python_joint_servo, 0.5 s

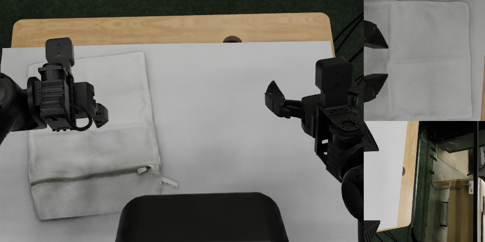R joints 4 -14 -8 -145 -32 81 -11, 481 -231 191, 80 12 -59, 15 -99 1, 108. L joints -34 40 -34 -94 132 57 88, 454 205 69, 15 1 -99, 7 -100 0, 45. Camera -3 11 1095, 40 -1 -91, -3 -100 0
right.servo_j([0.064, -0.236, -0.147, -2.529, -0.555, 1.415, -0.198])
right.gripper.move(0.108)
left.servo_j([-0.600, 0.701, -0.599, -1.632, 2.297, 0.994, 1.544])
left.gripper.move(0.045)

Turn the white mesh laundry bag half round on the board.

left.servo_j([-0.799, 0.619, -0.798, -1.251, 2.282, 1.079, 1.396])
